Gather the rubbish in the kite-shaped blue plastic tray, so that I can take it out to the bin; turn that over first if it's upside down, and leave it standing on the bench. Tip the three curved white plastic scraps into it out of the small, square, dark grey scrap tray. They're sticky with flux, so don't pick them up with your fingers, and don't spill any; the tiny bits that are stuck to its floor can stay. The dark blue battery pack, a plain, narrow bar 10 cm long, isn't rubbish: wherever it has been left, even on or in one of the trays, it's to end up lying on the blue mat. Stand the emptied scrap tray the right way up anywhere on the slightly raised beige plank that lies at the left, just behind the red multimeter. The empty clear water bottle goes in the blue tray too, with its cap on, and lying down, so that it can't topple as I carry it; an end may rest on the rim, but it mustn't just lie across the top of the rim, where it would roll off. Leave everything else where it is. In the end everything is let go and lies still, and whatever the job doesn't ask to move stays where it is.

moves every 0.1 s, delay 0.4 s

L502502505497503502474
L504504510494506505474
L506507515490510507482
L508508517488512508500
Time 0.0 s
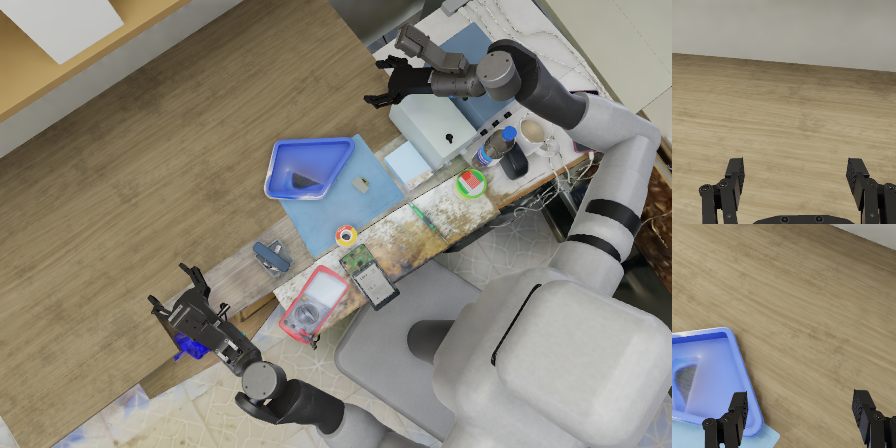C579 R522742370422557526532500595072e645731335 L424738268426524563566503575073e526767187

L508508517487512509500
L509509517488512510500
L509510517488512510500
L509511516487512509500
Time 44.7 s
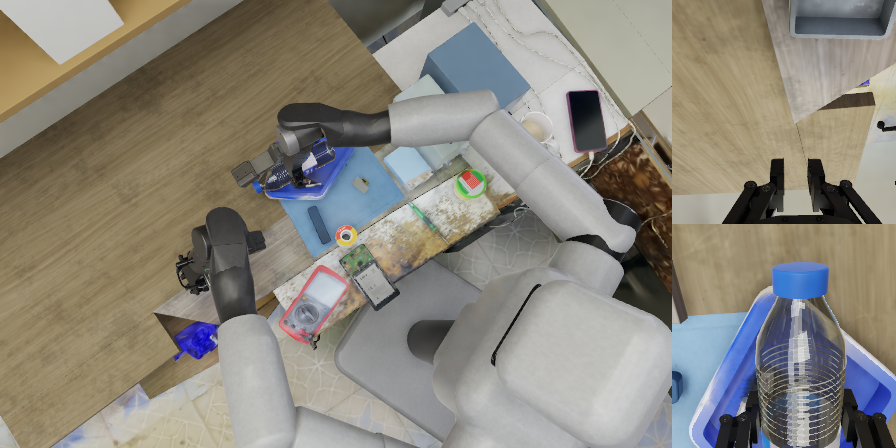C579 R476790336484599502450490586052e565715338 L424772269455587478545500411017e482682216

R500504501
R500502501
R500502501
R500502501
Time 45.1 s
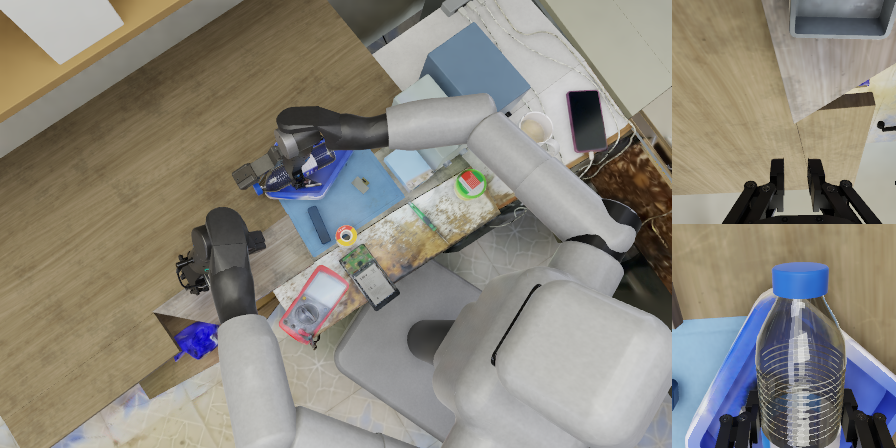C579 R476793336484599502450490586052e564716338 L424772269455587478545500411017e482682216

R501502501
R501502501
R501502501
R501502501
R501502501
R501502501
R501502501
R501502501
R501502501
R501502501501500499518
R501502501501500499518
R501501501500500499515
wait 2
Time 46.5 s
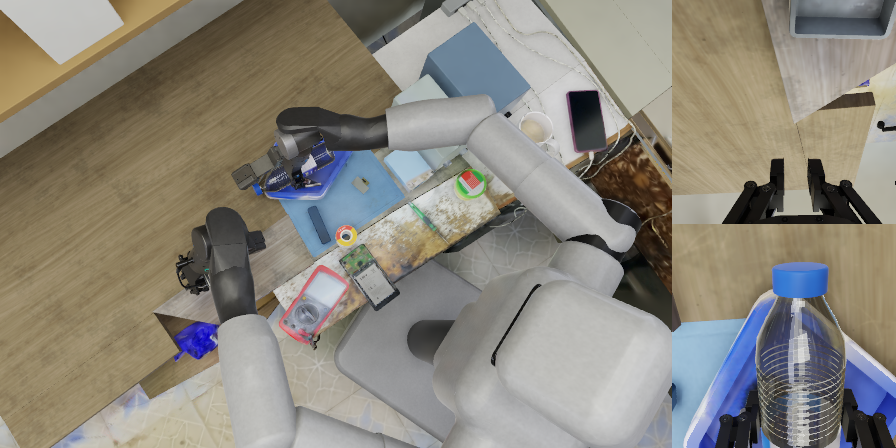C579 R476793337484599503450489586053e564716337 L424772269455587478545500411017e482682216

hold
hold
R502485500
R504472500
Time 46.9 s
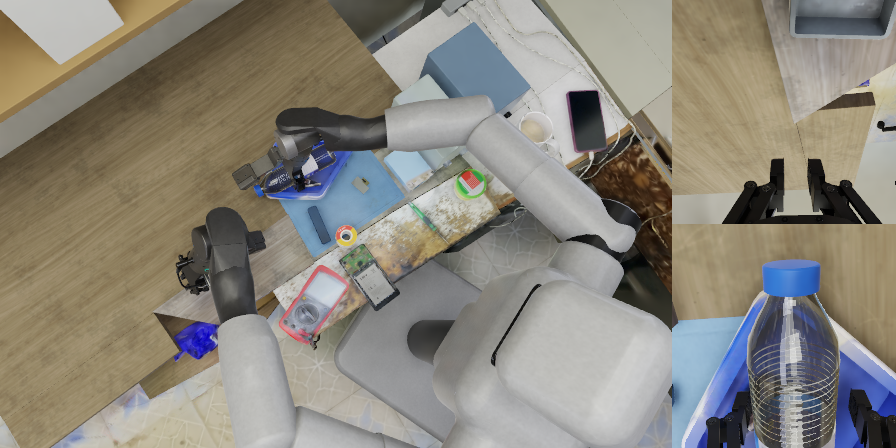C579 R476794337485599503450490586068e564716337 L424772269455587478545500411017e481682216

R505459501
R507454500
R505459500
R504467501
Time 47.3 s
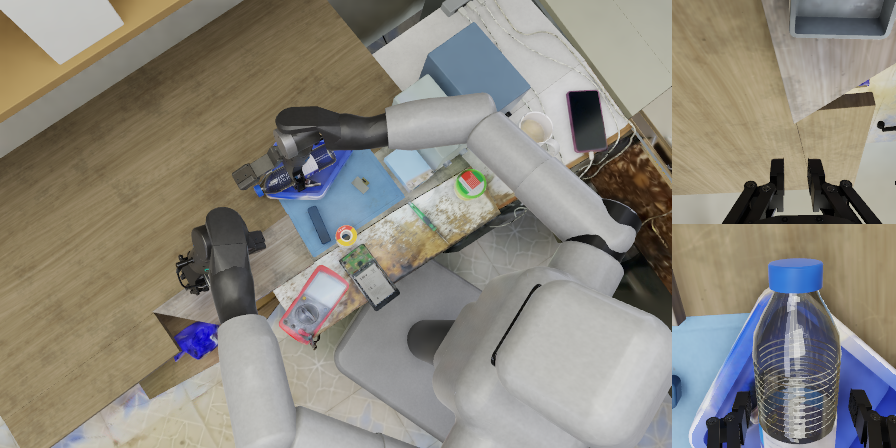C579 R477788336485599503450490586068e565713339 L424772269455587478545500411017e481682216

R503484501e503481504
R501494502e502488502
R501500504
hold
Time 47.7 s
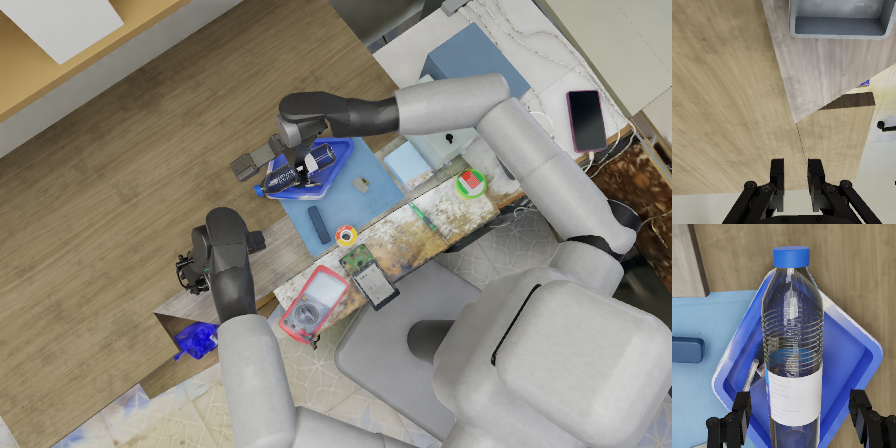C579 R480773336485599503449490586068e567705342 L424772269455587478545500411017e481682216

hold
hold
hold
hold
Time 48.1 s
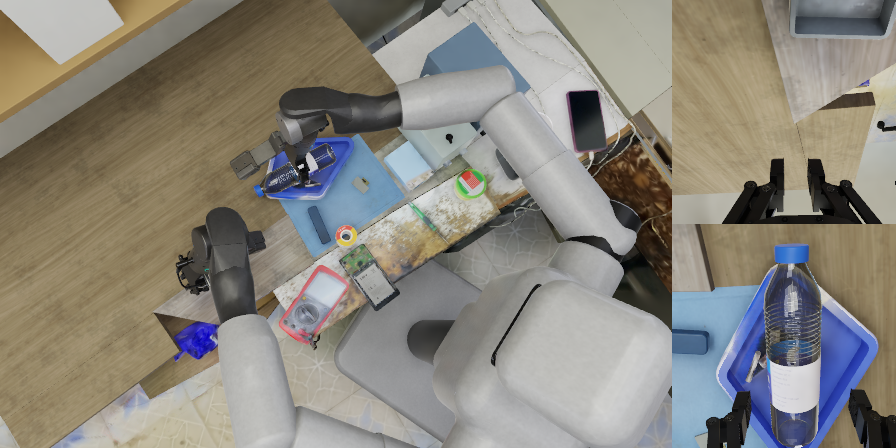C579 R480771336485599503449490586068e567701343 L424772269455587478545500411017e481682216

hold
hold
hold
hold
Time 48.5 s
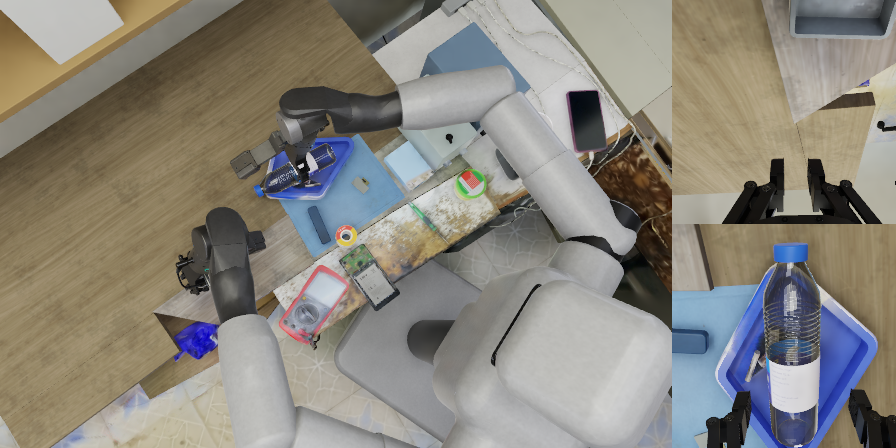C579 R480771336485599503450490586068e567701343 L424772269455587478545500411017e481682216

hold
hold
hold
hold
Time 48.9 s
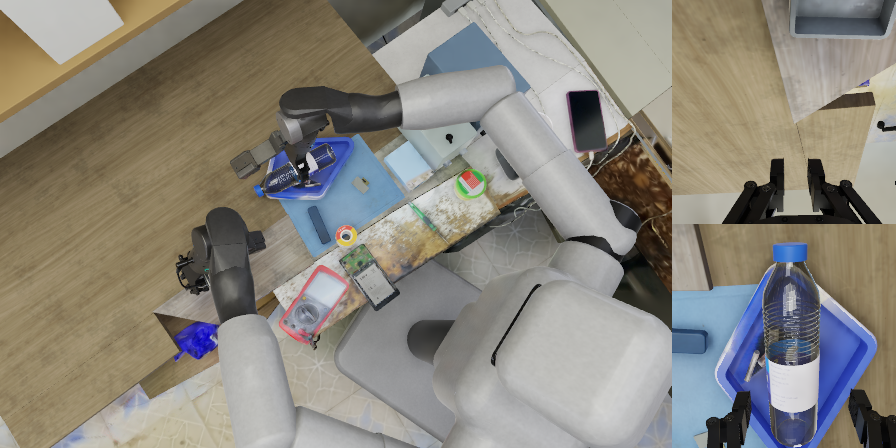C579 R480771336485599503450490586068e567701343 L424772269455587478545500411017e481682216

done
